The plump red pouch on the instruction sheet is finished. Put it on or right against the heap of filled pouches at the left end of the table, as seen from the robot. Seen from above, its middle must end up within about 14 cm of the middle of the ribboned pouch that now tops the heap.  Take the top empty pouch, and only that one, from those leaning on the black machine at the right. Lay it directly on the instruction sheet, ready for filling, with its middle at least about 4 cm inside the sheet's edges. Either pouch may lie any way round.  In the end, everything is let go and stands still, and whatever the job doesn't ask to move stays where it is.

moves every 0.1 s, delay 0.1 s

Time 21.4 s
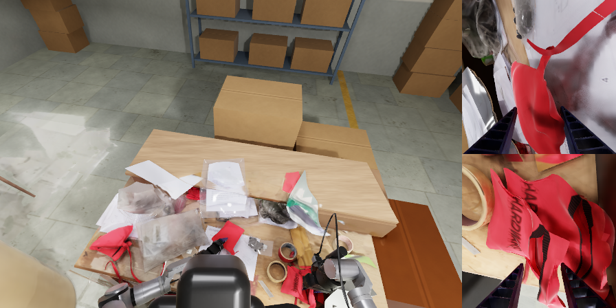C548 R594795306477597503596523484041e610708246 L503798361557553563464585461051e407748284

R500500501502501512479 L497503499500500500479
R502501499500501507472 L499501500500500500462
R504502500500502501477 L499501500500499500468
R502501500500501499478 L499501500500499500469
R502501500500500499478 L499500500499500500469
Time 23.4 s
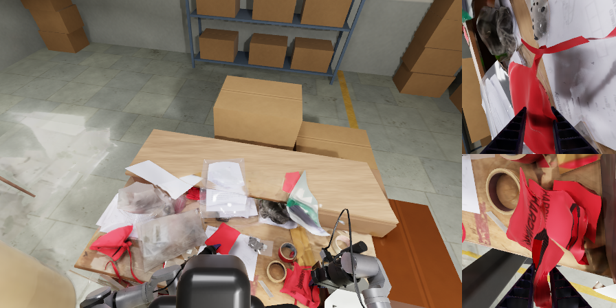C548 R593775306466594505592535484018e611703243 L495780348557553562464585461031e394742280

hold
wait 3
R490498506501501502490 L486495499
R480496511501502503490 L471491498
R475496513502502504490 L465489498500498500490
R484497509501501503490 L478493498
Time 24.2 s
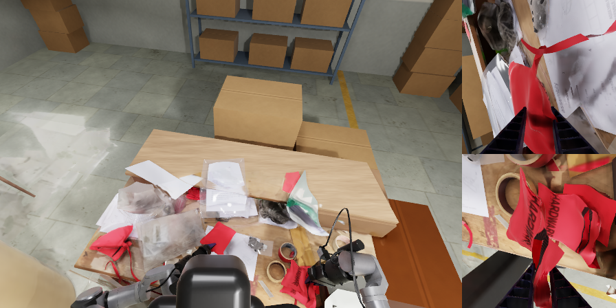C548 R588774309463593507591538482018e611704245 L488777349557553563464585461031e389737279

R483498509501501503490 L479493498
R479497512501501504490 L471492498500499499490
R475495513502501504490 L464490499
R484497509 L477494498500499500490
R483497509501500503490 L477496499500497500490
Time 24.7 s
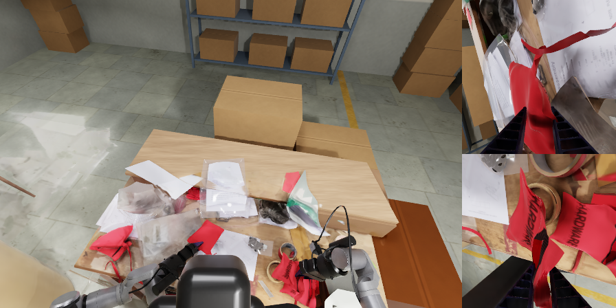C548 R579773315458590510588543480018e611705248 L474773349556553564465585461031e377726273

R478497512501501504490 L470496498499496500490
R475497514501502504490 L463496499499495500490
R483498508501501503490 L477496499500497500490
R483499508501500503490 L476499499500496500490
R478500511501501504490 L469498500500494499490
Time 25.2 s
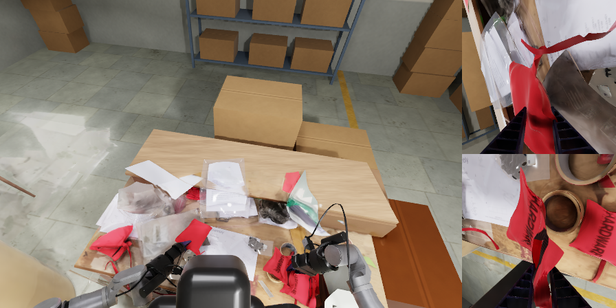C548 R570771320453588513585548479018e611707252 L460770349552553567468585458031e371716266

R474500514502502505490 L462500500499493500490
R482500509501501503490 L475500500499496501490
R483502508501501503490 L475501500500495501490
R479504511502502504490e495515507 L468501501500493500490
R474505512502502505490 L461502500499492500490
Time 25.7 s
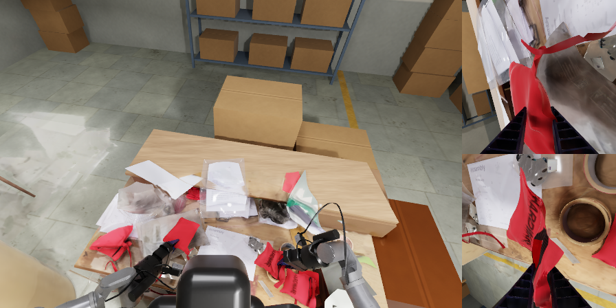C548 R560772326448584516581554477018e611710256 L446769350545553572472585456031e368708259

R482502508501500503490 L473502500500495500490
R483504508501500503490 L474502500500495500490
R479507511501502503490 L467502501499493500490
R476508512501503504490 L460502501499492501490
R483504508501501503490 L473502500500494501490
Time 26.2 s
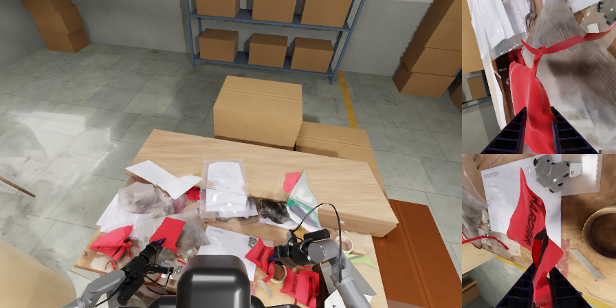C548 R550774332444580519576560476018e608717260 L430769351537553577477585453031e367702252

R483506508501501503490 L473502500500494501490
R480509511502502504490 L467501500500493500490
R476511511501502505490 L459502501499492500490
R484507507501501503490 L472502500499494500490
R485507508501501503490 L472502500500494500490e503500489
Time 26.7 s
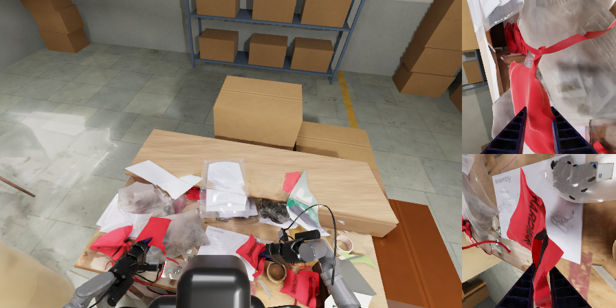C548 R540778337439576523572565475018e605723263 L415769352528553580482585450030e367699245

R481510510501502504490 L467502500500492500490
R477513511501502504490 L459503500499490500490
R484509507501501503490e489515504 L473502500499493500490
R484508507501501503490e488516503 L472503500500493500490
R481510510501502504490 L466503500500491500490
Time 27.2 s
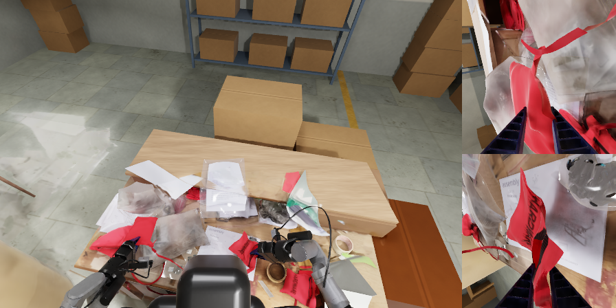C548 R532782341436572526567569475018e600730266 L401769353519553583488585449030e367698241

R477512512501502505490 L459503500499489500490
R485509508501501503490 L473502500499492500490
R485510507501501502490 L473503499500491501490e503506494
R481513510501502503490 L466505499500488500490e503509494
R476515510501502504490 L460505500500486500490
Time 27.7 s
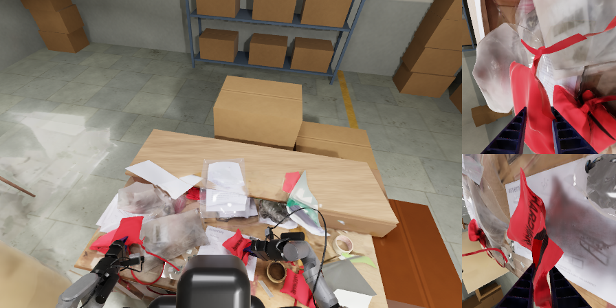C548 R523787347432568529562574474018e594736268 L386770353505553585497585447030e368699239

R486509506 L476502501500492500490
R491509502 L477504500500492500490
R493512503501500501490 L472505500500490500490
R492512502 L471507499500490500490
R494510502 L477507500500492499490
